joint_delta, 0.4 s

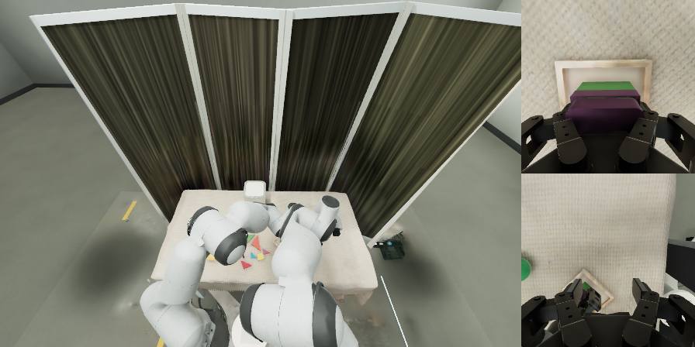R joints -52 -35 44 -160 31 129 13, 347 -316 193, 0 1 -100, -100 3 0, 61. L joints -37 35 -11 -111 10 144 -51, 418 -206 34, -1 0 -100, -74 -67 1, 61. Camera -110 -56 1147, 69 2 -72, 2 -100 0

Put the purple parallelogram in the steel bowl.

R428540450506449522420500 L501495500503499493503518
